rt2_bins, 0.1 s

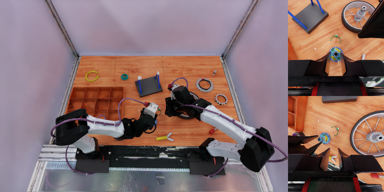R 208 -108 117, 45 43 -78, 40 -88 -25, 30. L 190 -10 72, 75 -43 -49, -50 -86 -1, 34. Camera -181 8 936, 51 3 -86, 2 -100 -2

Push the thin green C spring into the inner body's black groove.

0 132 129 125 126 138 118 169 128 128 127 129 128 128 155
